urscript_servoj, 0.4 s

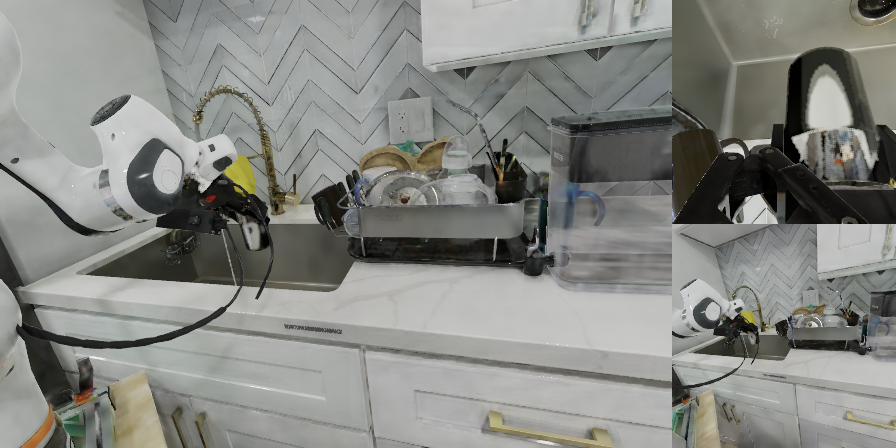R joints 25 -25 -6 -168 -25 187 18, 431 208 103, 61 31 -73, -43 90 2, 68. Camera 181 -490 323, 52 78 -33, 80 -59 -12
servoj([0.4320, -0.4429, -0.1069, -2.9407, -0.4279, 3.2719, 0.3135])
rq_move(59)

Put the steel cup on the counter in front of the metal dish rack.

servoj([0.3204, -0.5575, -0.1250, -2.9938, -0.4364, 3.1898, 0.3054])
rq_move(173)
